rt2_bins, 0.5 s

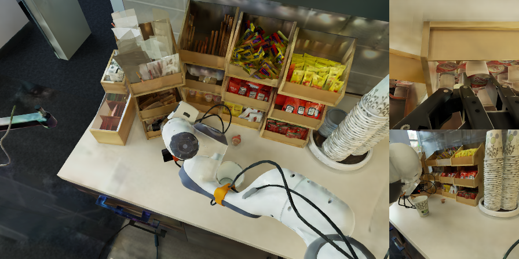R 581 264 72, 58 44 -68, -61 79 -1, 25. Camera 133 -9 841, 48 18 -86, 34 -94 -1

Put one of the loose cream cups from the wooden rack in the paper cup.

0 100 106 154 125 133 127 184
